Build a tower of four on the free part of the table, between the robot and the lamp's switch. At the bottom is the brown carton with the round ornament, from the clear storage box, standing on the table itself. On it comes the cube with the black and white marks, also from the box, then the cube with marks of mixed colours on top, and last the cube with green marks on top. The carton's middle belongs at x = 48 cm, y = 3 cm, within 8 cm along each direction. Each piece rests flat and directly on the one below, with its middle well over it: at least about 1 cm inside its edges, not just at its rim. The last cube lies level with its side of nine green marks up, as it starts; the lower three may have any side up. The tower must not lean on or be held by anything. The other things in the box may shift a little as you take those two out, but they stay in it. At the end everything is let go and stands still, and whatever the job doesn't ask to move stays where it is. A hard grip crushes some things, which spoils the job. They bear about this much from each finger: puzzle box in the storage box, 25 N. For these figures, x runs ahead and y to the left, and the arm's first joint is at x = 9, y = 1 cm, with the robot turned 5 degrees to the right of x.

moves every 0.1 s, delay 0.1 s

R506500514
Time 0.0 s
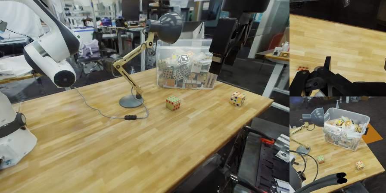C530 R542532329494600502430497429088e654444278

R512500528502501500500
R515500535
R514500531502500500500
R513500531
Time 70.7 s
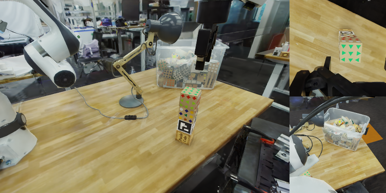C530 R541538353500600500448500415088e631435283

hold
hold
hold
hold
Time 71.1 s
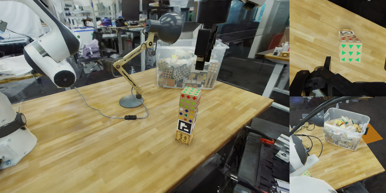C530 R541538353500600500448500415088e631435283

done
